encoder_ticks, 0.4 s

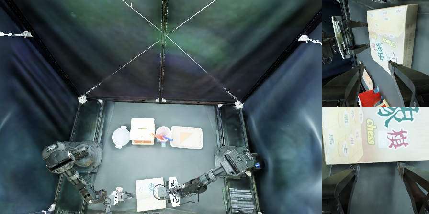R joints 28 14 26 -25 25 42, -193 -57 25, -7 45 -89, 99 14 0, 61. L joints -60 8 47 -83 -54 129, -216 131 97, 3 -90 -44, -1 44 -90, 39. Camera -209 -6 1229, 44 0 -90, 3 -100 2
2370,2211,2340,1764,2331,2531,61,1370,2138,2580,1104,1438,3517,39

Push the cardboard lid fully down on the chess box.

2373,2205,2355,1756,2327,2542,61,1480,2141,2542,1163,1563,3573,39
